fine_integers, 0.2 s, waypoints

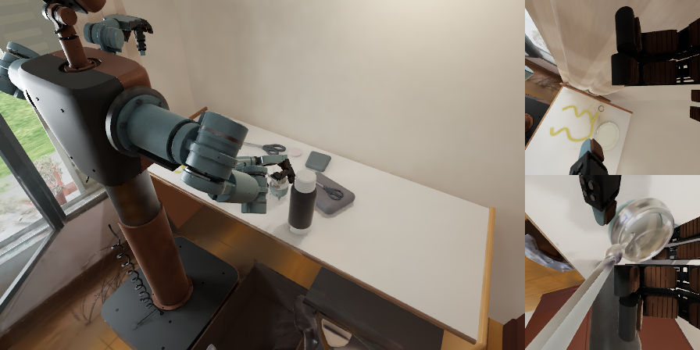R 425 -307 88, -41 -41 -82, -64 76 -7, 76, tips -70 -63 115, -95 -155 118, -70 -162 116, -14 -82 62, 5 -92 53. L 461 400 499, -3 1 -100, 68 74 -1, 147, tips -81 47 121, -118 210 87, -92 222 82, -12 82 61, 8 92 52. Camera -352 -734 928, 63 40 -67, 54 -84 0
42492,-30673,8827,8519,-24179,3608,7586,-7040,-6262,11477,-9540,-15453,11839,-6952,-16216,11568,-1408,-8151,6165,539,-9196,5266,46069,40041,49946,-11299,-28969,-33,14663,-8079,4702,12068,-11798,21019,8683,-9238,22232,8203,-1200,8222,6099,822,9173,5249

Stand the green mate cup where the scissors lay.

42592,-30602,9145,8528,-24291,3579,5640,-7045,-6266,11476,-9557,-15484,11835,-6964,-16241,11565,-1408,-8150,6163,539,-9199,5274,46066,40043,49942,-11298,-28967,-34,14671,-8080,4700,12069,-11804,21029,8672,-9238,22232,8203,-1200,8222,6099,822,9185,5285
